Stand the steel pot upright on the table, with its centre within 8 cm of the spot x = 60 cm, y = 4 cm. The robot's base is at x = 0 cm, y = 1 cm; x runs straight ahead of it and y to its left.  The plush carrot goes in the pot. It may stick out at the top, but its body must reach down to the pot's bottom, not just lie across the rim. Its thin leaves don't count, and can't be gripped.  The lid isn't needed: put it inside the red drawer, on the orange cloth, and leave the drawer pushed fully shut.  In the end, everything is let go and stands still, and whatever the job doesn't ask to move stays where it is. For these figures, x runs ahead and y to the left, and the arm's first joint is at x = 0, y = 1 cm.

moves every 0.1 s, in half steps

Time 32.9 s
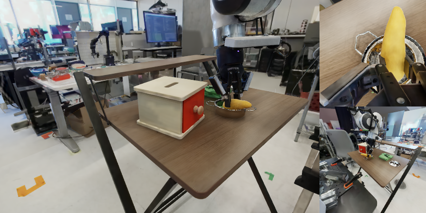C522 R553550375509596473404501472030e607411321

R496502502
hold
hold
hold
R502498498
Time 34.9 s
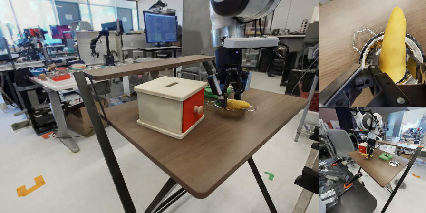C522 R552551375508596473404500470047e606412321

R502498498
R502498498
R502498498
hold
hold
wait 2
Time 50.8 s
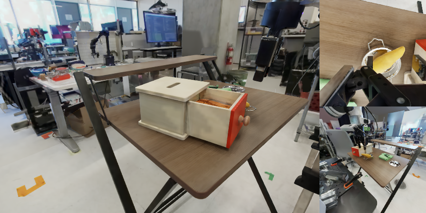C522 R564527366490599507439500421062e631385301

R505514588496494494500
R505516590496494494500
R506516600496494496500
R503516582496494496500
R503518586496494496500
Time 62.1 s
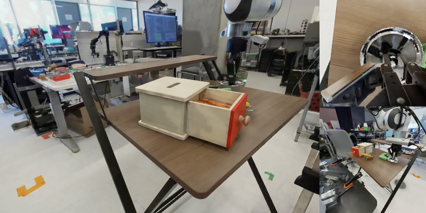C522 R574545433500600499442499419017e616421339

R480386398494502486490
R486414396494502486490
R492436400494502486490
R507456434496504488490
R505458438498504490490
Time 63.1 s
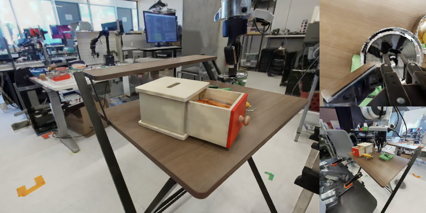C522 R562531403506600493442498418017e615404322

R491448426498504488490
R497452446500504490490
R493452442500504490490
R493454438498504490490
R489452428498504488490
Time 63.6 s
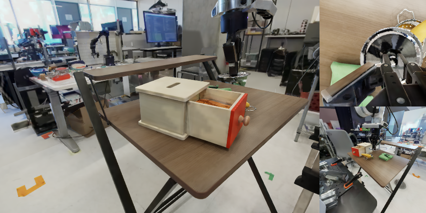C522 R557528389510599490442497419017e615400316

R493456448500502490490
R489458444500502490490
R485462438500502490490
R481462428498504490490
R487464446500504492490
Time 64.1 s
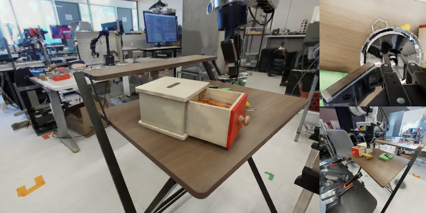C522 R551526376513598488442497418017e615398311

R485466444500504492490
R485468442500502490490
R481470432500502490490
R487470450502502490490
R483470446502504490490
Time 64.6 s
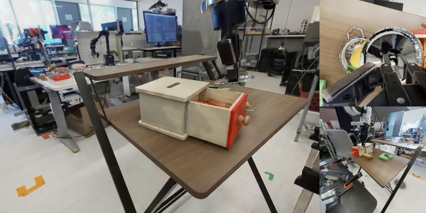C522 R546525362516598486442497418017e614397307

R483470442502504490490
R477468434500504490490
R485468452502502492490
R481470458502502492490
R483472466502504492490
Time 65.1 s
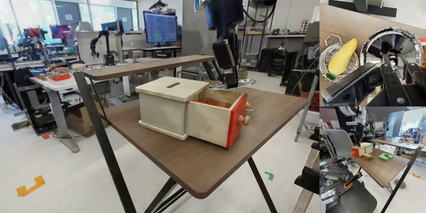C522 R540525350518597484442497418017e613396304

R482474470502504492490
R480474474502504492490
R484474488502504492490
R482478502502504494490
R478482514502504494490
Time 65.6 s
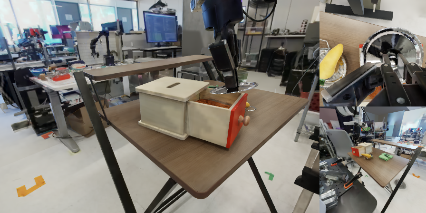C522 R538525343520597483442497418017e612396302

R476486520502504494490
R474490522502504494490
R472494522502504494490
R470494520502504494490
R470494520502504494490
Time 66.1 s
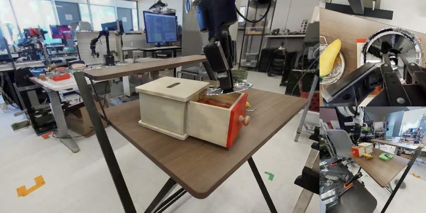C522 R535526344520596483443498418017e610398303

R476490518502504496490
R482488518502504496490
R486486518502504496490
R488484518502504496490
R488482518502504496490
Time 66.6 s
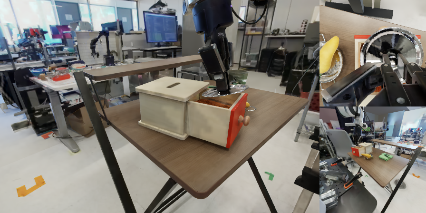C522 R533526344521596483443498418017e608399303

R490484518502504496490
R490486516
R496490516
R500496514
R502500508
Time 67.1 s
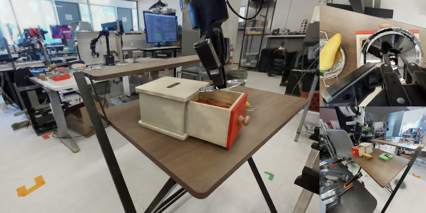C522 R532524346522596483441499419017e608400304

R502502504
hold
hold
R500498496
R500498496
hold
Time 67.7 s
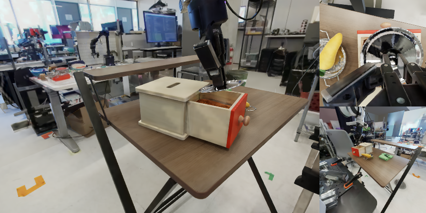C522 R532524346522596484441500419017e607401304

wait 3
R504510498
R506522496500502500490
R504532498
R502540498
R494540504
R484536510
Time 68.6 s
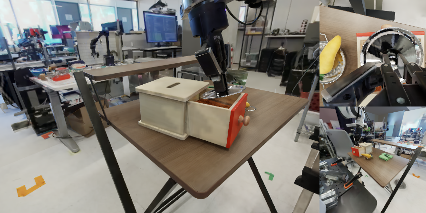C522 R533528346524596483441501419017e606402305

R474530516
R466526523
R468526521504502508490
R472528516506502512490
R480532510512502520490
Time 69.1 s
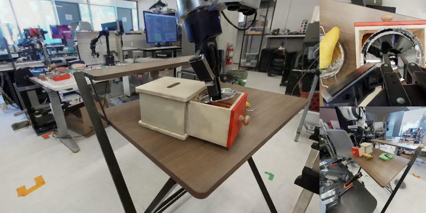C522 R530531348521597485441501420017e604404306

R488534504514502524490
R498532498514502524490
R508524492516500524490
R512514488516500526490
R514508486518500526490
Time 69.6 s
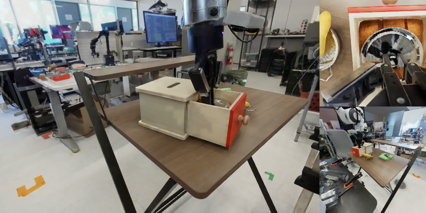C522 R527538350508599494440500420017e605403305

R516502486516500522490
R516498486512500516490
R516494490508500510490
R516492492504500506490
R514492494
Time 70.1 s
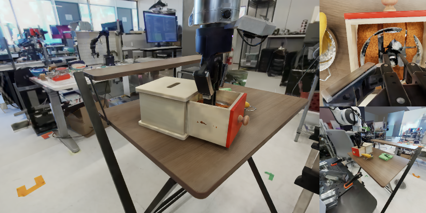C522 R528539349501600498440500420017e607400303

R512494496
R510494496
R508496498
R504498500
hold
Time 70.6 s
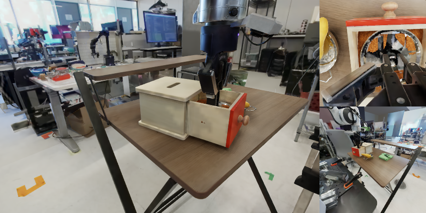C522 R529538348500600500441500420017e609399302

R498500504
R498500504
R496500502
R496502502
R496502500
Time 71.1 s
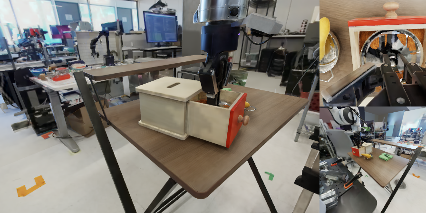C522 R530538348500600500440500420017e609399302

R496502500
R496502500
R496502500
R496502500
R496502500
R496502502
R496502502
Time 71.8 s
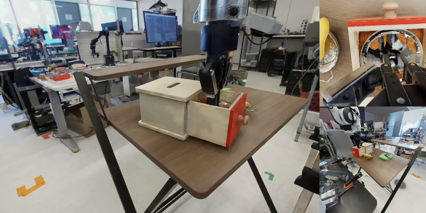C522 R530538348500600500440500420017e609399302

hold
hold
hold
hold
hold
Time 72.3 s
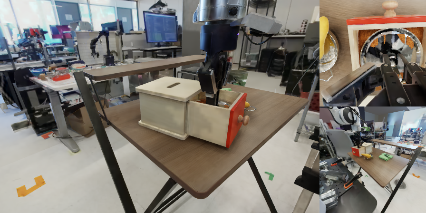C522 R529538348500600500440500420017e609399302

hold
hold
hold
hold
R502498500500500500514
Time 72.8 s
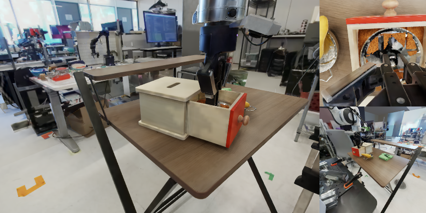C522 R529538349500600500440500420017e608399302

R502498500500500500514
R502498500500500500514
R502498500500500500506
hold
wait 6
R502476500
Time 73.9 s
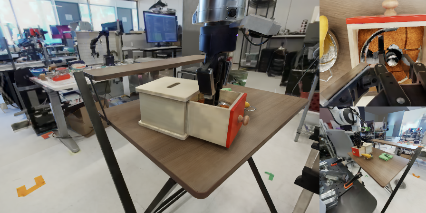C522 R529538349500600500440500420031e609399302

R502452498
R518424488502500502500
R534402475504500504500
R561422455506500506485
R587450439508500506485
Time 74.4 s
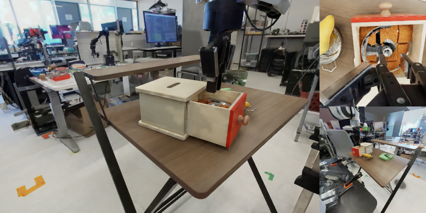C522 R530527347496600501441498419023e615393299

R601480428508502506488
R579494445508502506500
R577504447508504506487
R577506447510504508487
R575506449510504510491
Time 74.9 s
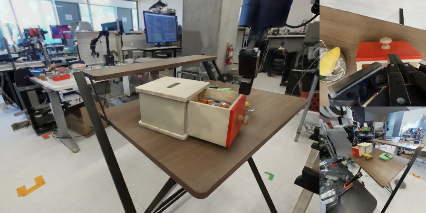C522 R542527338494600503441499419003e625386296

R571526447512504512500
R565542449512504514500
R547536461508504512500
R532552471508504512490
R514564486508502512496
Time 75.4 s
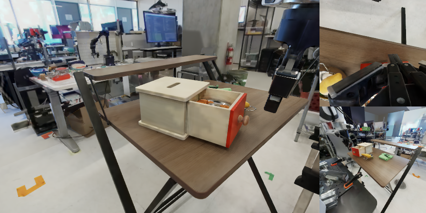C522 R553535331488599509441500419001e627385294

R504566492508502512496
R492566500506502508500
R478558504504504506500
R460538515502504506500
R444522523502504506500
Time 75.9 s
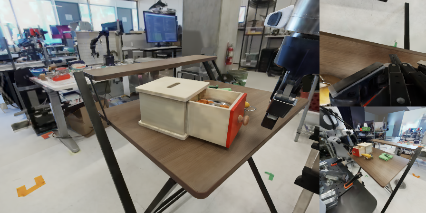C522 R553544332485598512442501419000e618390296

R433510537500504506500
R425506543
R421506549
R417508553
R417508551
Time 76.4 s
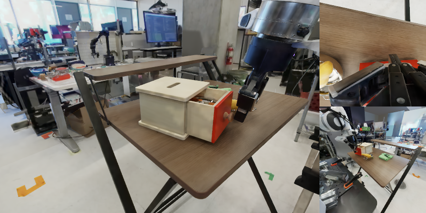C522 R541544341483598513440500420000e614394300

R425510547
R435512539
R454514523
R460512517
R466512513
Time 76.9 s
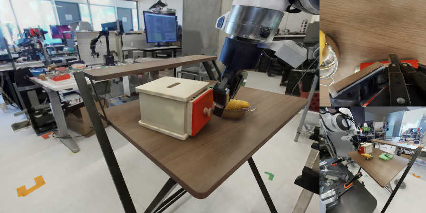C522 R532544348483598513440500420000e610398303

R468510513
R470508512
R472508510
R474508510
R474508508
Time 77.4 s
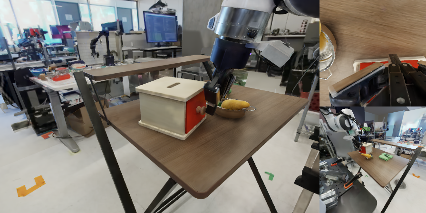C522 R528544350483598513440500420000e608400304

R476508508
R480508504
R482508502
R484508500
R486508500
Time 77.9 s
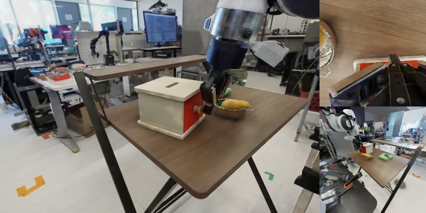C522 R527544351483598513440501420000e608401305

R488506498
R488506498
R490506500
R492504500
R496502500
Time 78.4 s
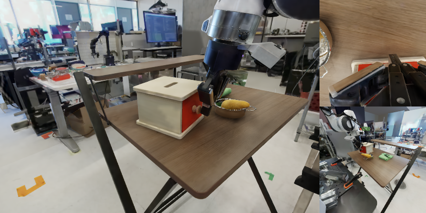C522 R526545351483598512440500420000e607401306

hold
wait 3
R516488490
R530476480
R542454469502500500525
R553434461502500500525
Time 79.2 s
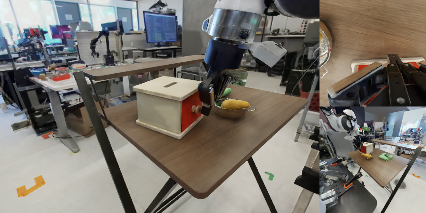C522 R526544350483598512440499420008e609400305

R557402459502500500540
R559378461502500498540
R554400469500500498540
R548430475500502498540
R542464481502502498540
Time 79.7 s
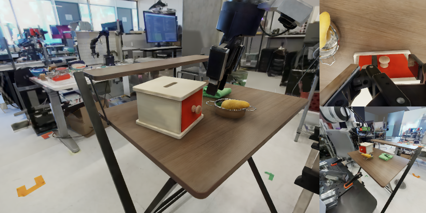C522 R530528347482598512441498419055e619391300

R536488483502502496538
R532498487502502496528
R526498488502502496519
R520494490502504498510
R514490492
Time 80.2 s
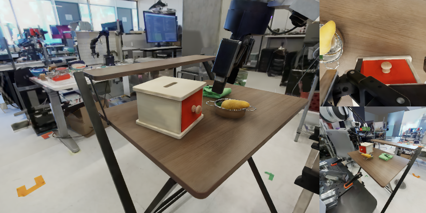C522 R534528345484598512441500419088e621389299

R506490496
R502494498
hold
hold
R498504502
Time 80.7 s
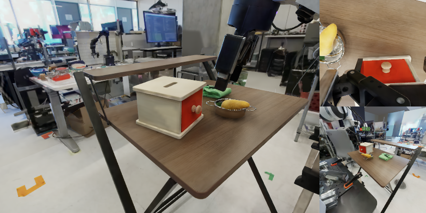C522 R535527344483598513440500420088e622388298

R498504502
R498504502
R498504502
R498504502
R498504502
R498504502
R498504502
R498504502
R498504502
R496502502
R496502502
R496500504
R494500504
R494498504
R496500502
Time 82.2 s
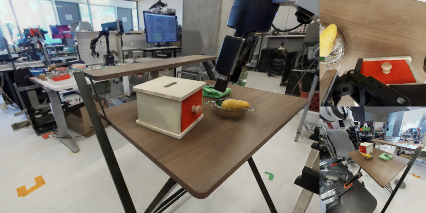C522 R534527345484598513440500420088e622388298

R498500502
hold
hold
hold
hold
